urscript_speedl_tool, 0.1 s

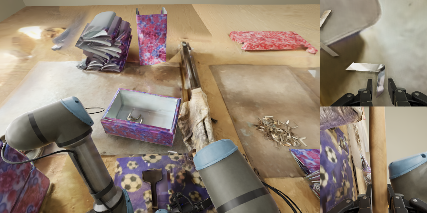R 249 866 215, 91 0 41, 7 -98 -16, 28. L -506 983 643, 0 100 0, 33 0 94, 30. Camera 1005, 0 73 68, 100 0 0

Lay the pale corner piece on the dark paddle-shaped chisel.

speedl(in_tool([0.000, 0.000, 0.000, 0.00, 0.00, 0.00]), a=5) # right
rq_move(255) # right
speedl(in_tool([0.001, -0.002, 0.010, 0.00, 0.00, 0.00]), a=5) # left
rq_move(167) # left
